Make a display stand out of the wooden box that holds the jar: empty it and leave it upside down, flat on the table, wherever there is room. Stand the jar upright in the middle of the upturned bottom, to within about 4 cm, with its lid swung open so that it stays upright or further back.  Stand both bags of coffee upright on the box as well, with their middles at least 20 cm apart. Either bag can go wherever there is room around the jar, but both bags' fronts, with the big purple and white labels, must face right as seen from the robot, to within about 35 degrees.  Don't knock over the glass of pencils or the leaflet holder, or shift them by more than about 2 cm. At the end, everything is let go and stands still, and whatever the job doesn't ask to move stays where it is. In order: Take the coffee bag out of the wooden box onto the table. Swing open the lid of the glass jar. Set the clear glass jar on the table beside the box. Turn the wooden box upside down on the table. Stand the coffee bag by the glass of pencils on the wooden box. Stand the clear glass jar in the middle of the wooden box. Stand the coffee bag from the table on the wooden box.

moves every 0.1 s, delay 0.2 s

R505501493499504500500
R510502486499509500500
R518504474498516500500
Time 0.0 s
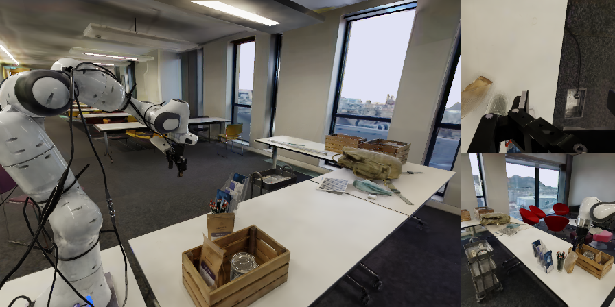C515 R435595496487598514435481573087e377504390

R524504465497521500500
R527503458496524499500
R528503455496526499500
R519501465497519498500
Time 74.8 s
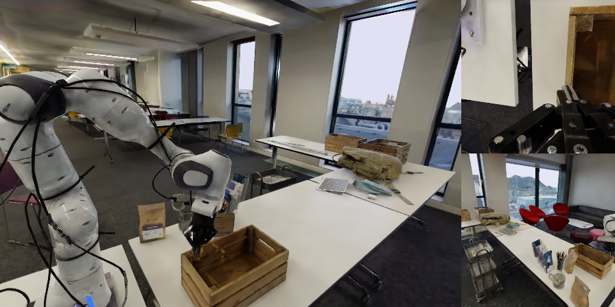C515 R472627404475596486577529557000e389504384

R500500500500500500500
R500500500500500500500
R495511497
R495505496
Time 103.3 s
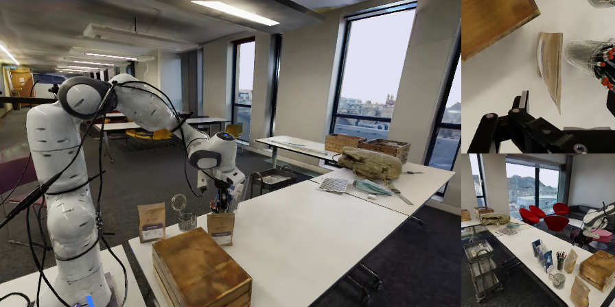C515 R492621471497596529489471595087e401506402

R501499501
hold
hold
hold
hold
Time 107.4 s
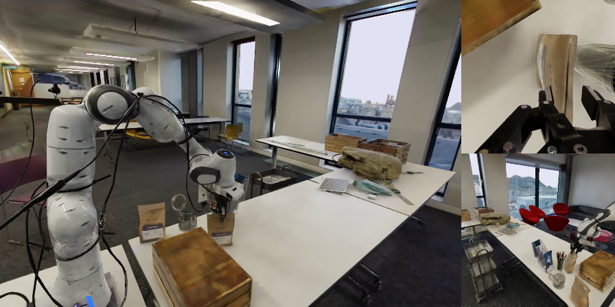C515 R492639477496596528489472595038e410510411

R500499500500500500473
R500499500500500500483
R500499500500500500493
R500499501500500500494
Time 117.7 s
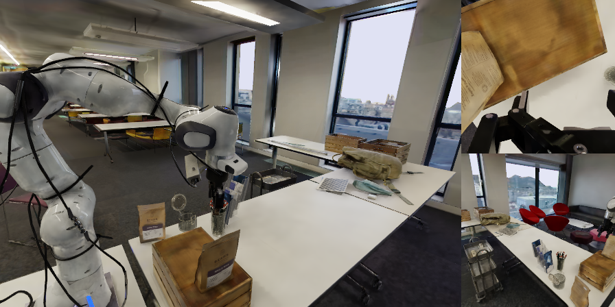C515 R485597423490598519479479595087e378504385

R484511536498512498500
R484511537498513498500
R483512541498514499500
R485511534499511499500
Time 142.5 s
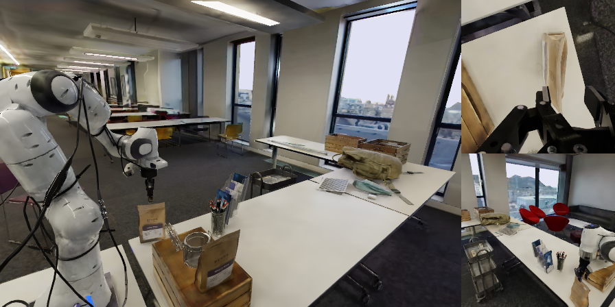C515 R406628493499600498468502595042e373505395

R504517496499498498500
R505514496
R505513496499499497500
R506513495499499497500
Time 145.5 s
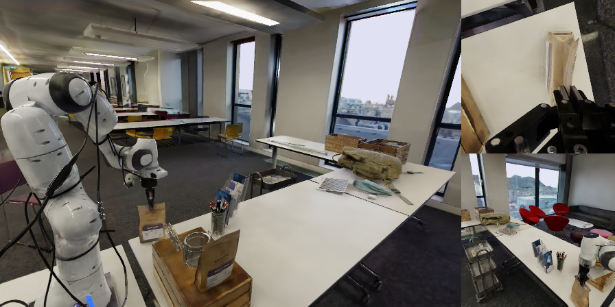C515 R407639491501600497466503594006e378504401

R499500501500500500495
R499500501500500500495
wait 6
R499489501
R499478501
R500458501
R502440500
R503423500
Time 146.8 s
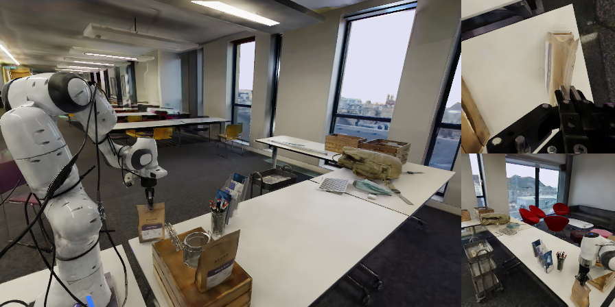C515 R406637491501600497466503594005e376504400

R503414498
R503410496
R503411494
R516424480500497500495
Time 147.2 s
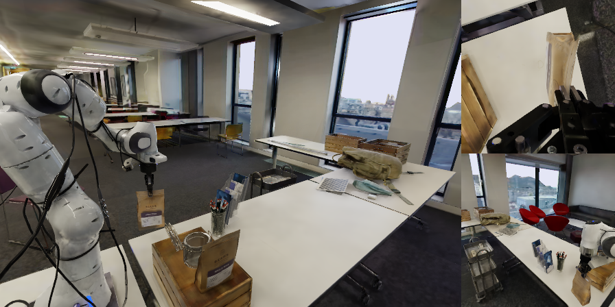C515 R406618492501600497467503594005e370505391

R529438468500495501495
R538461460499494501495
R541479457499493500495
R542491457498493499495
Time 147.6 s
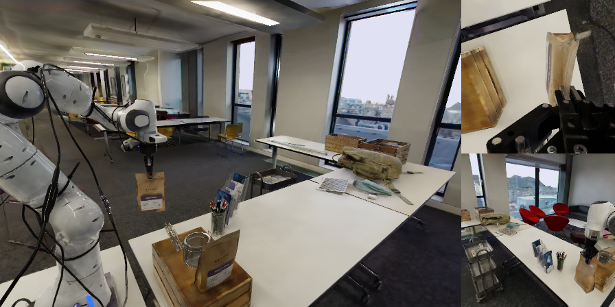C515 R410596488501600498465502593005e364508381

R534498465498495498495
R533500464498495498495
R534499462498495498495
R538497458498494497495
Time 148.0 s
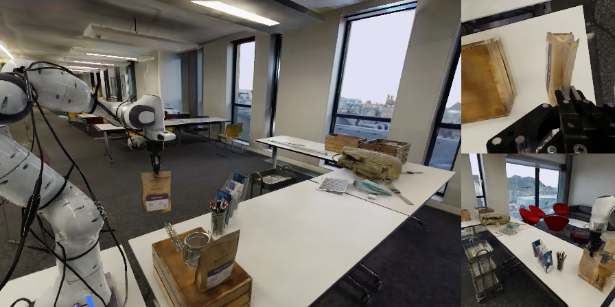C515 R420593478499600499460501591005e362509375

R533496463498495497495
R533496462499495498495
R533496461498495498495
R537497457498494498495
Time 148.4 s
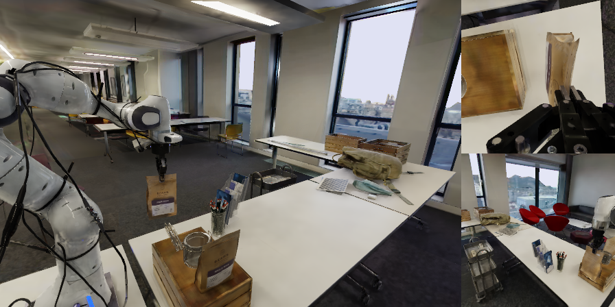C515 R428593470499600499456501590005e361510373

R531497463498495498495
R532497462498495498495
R533497461498495498495
R536497457498494498495
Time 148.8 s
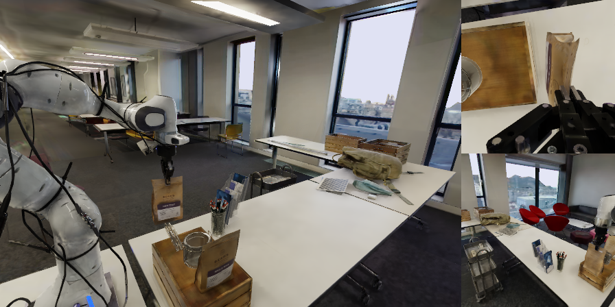C515 R437592461499600499452501587005e360511371

R530497463498495498495
R530500463498495498495
R531503462498495498495
R533505461498494498495
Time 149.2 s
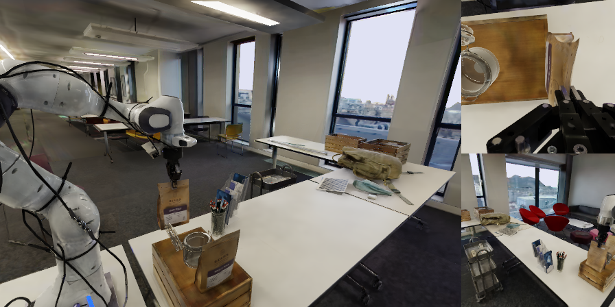C515 R446592452500600499448501585005e360511370

R530505466498495498495
R523512476499496497495
R517516485499498497495
R513520491498498497495
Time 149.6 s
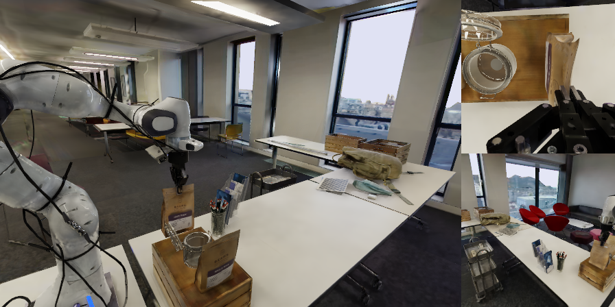C515 R452594443499600499444500583005e360511370

R512519492498498497495
R513516493498498497495
R513513493499499497495
R513508493499499497495
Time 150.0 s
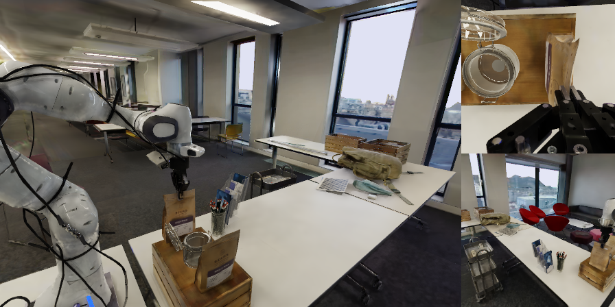C515 R453599441499600499443500582005e360511370

R512508492499499497495
R512508493499499497495
R512509493499499497495
R512509493498499497495
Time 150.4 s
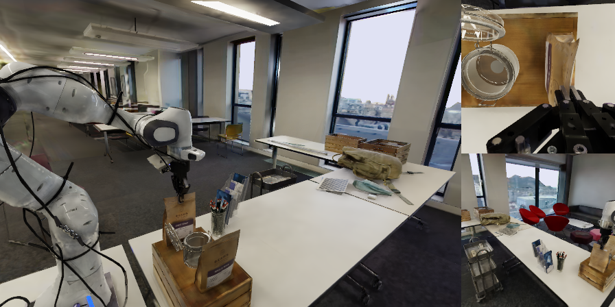C515 R453602441499600499443500582005e361511371

R512506493498499497495
R512504493498499497495
R512502493499499497495
R512502493499499497495
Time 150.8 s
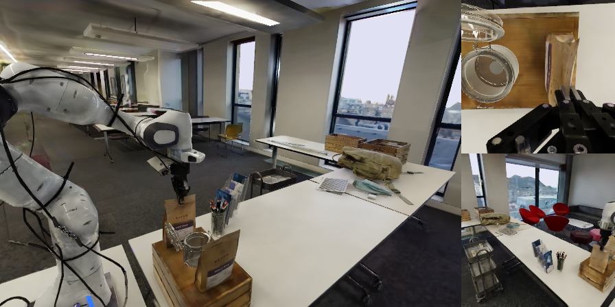C515 R453604441499600499443500582005e361511371

R510502494499499497495
R506502496
R503501498
hold
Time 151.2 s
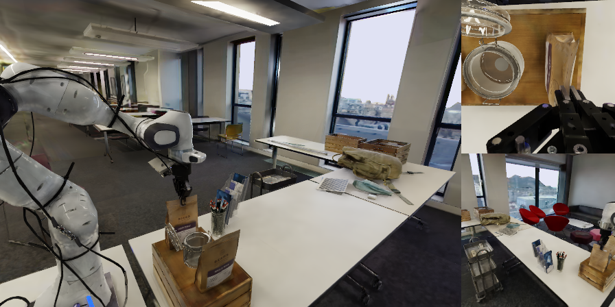C515 R456604439501600498443502582005e361510371

hold
hold
R499501500500500500540
R499500500500500500540
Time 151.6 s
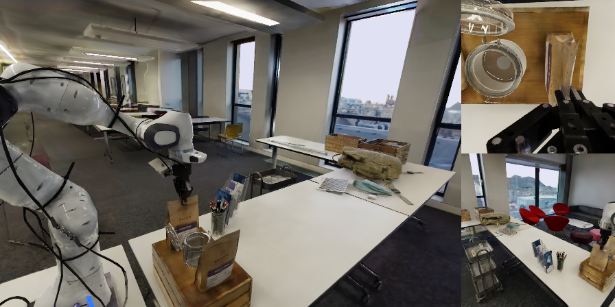C515 R457604439502600498443503582005e361510372

R499500500500500500540
R499500500500500500537
R499488501500500500527
R498477501500500500518
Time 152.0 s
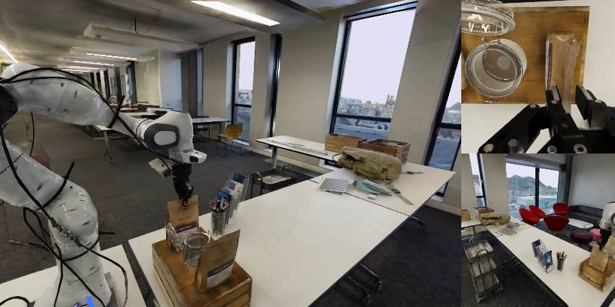C515 R457604439502600498443503582029e361510372

R498457507500500500509
R496441511
R495435523
R494437535
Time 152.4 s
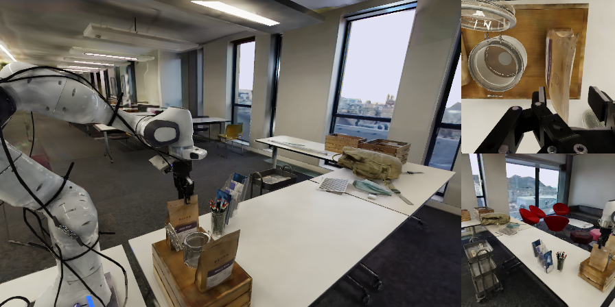C515 R458599440503600498442504582052e361511371

R492450537499501504500
R492462535499502505500
R493478525499502505500
R494488517499502505500
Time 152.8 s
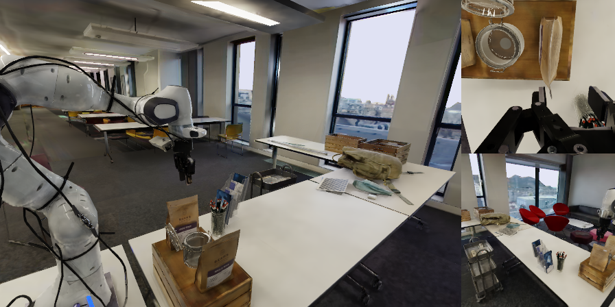C515 R458582447506600499441505581052e361510372

R493493510499503505500
R491494507499503505500
R490494506500503505500
R490493506500502504500
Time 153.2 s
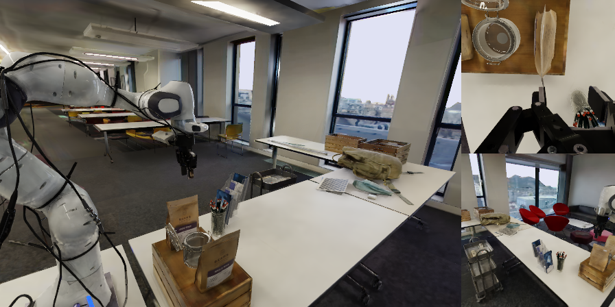C515 R459580451506600498441505581052e363509375

R492494506500502503500
R495496504
R497499502
hold
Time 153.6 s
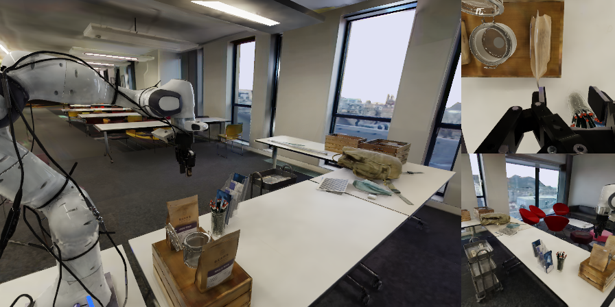C515 R457578452503600498442504582052e364509375

hold
hold
hold
hold
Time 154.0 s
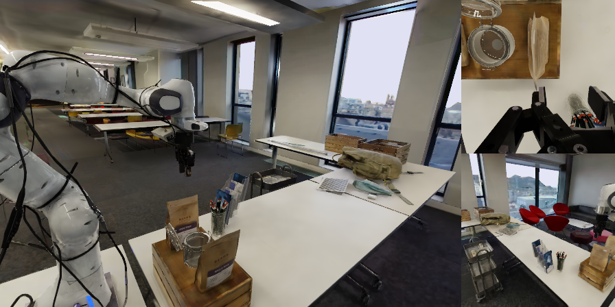C515 R456578452502600497443503582052e365508375

hold
hold
hold
hold
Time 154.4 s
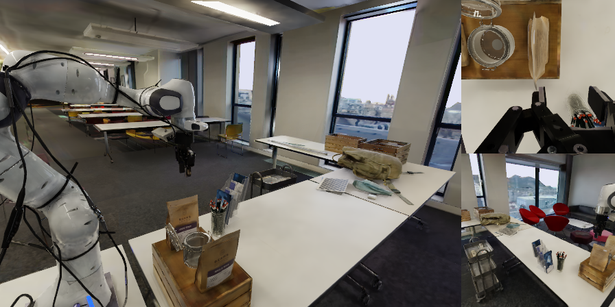C515 R456578452502600497443503582052e365508375

hold
hold
hold
hold
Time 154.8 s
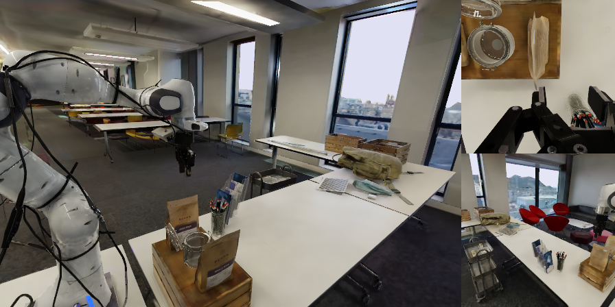C515 R456578452502600497443503582052e365508375

hold
hold
hold
hold
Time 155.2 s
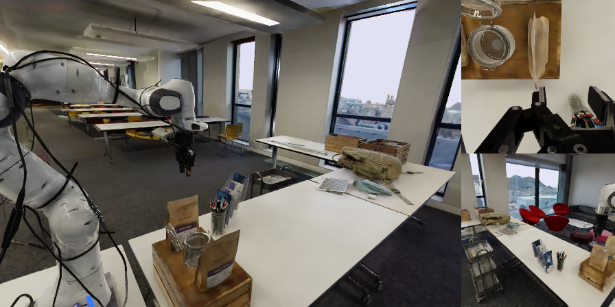C515 R456578452502600497443503582052e365508375

done
